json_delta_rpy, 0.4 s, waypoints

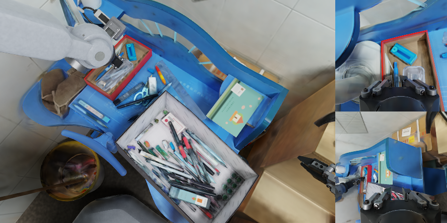R 504 -233 255, 23 70 -68, -4 -69 -72, 26. L 562 358 34, 36 23 -90, -6 -96 -27, 17. Camera 289 -29 780, 27 17 -95, 56 -83 1

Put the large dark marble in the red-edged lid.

{"right": {"position": {"x": 0.2, "y": -0.1, "z": 0.2}, "rotation": {"roll": 0.1, "pitch": 0.0, "yaw": 0.0}}, "left": {"position": {"x": -0.9, "y": -29.6, "z": 37.1}, "rotation": {"roll": 0.2, "pitch": 2.1, "yaw": -1.9}}}
